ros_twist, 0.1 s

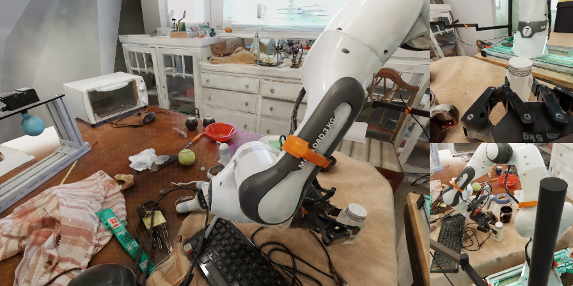R 296 76 77, -80 -54 -27, -55 83 -4, 43. Camera 380 533 506, 46 -72 -52, -85 -53 -1

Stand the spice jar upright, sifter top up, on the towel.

twist: {linear: {x: -0.009, y: -0.003, z: -0.026}, angular: {x: -0.02, y: 0.10, z: 0.05}}
gripper: {position: 0.003}
